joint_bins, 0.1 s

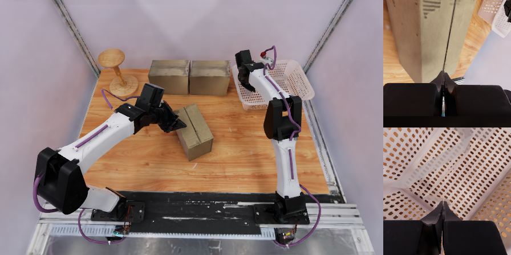R joints 13 141 127 -46 38 48, 570 -264 87, 51 -52 -69, -71 -70 0, 2. L joints -28 83 62 -30 14 -68, 298 66 180, 44 -51 -74, 40 -63 66, 0. Camera -117 14 859, 51 2 -86, 2 -100 -2

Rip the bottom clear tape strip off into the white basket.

128 129 130 126 128 128 119 128 128 128 128 128 127 0
